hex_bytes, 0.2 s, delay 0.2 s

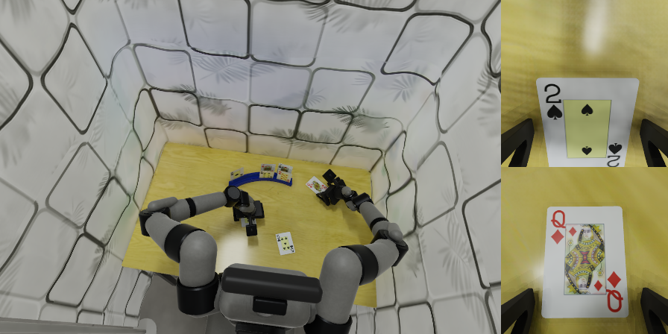R 361 1195 567, -44 77 47, 72 -1 69, 77. L 20 1198 438, -1 100 0, -99 -1 -13, 77. Camera 1210, 2 87 50, 100 -3 0

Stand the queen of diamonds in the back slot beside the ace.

800800800800800800222803804802800800800208
